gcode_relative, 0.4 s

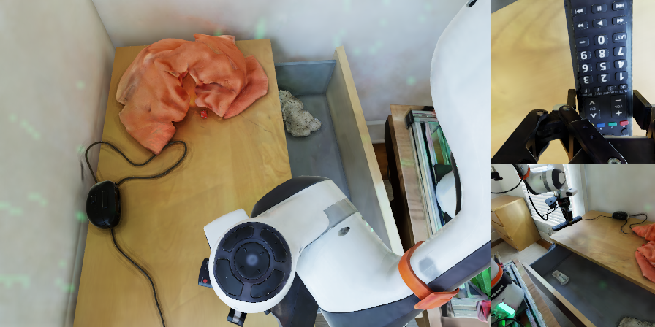R 482 219 71, 0 -7 -100, 26 96 -7, 53. Camera 483 290 695, 4 -45 -89, -100 -8 0

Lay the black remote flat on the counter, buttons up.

G91 G1 X4.1 Y6.8 Z-21.6 A0.0 B0.4 C2.7 S13.6
